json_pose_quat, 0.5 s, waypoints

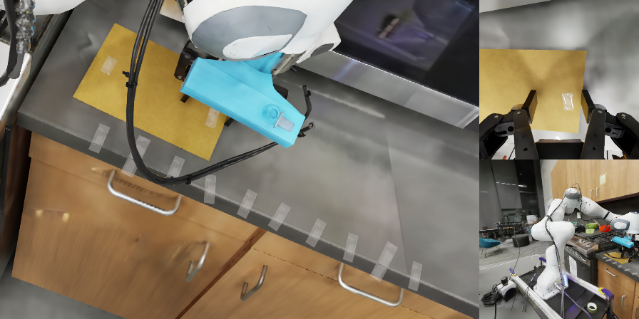R 462 -286 163, 4 9 -99, -47 -88 -10, 60. Camera 3 2 1008, 39 -33 -86, -13 -95 30
{"arm": {"position": [0.462, -0.286, 0.163], "rotation": [0.050, -0.969, 0.242, -0.009], "gripper": 0.060}}

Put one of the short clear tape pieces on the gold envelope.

{"arm": {"position": [0.438, -0.242, 0.203], "rotation": [0.050, -0.970, 0.239, -0.007], "gripper": 0.031}}
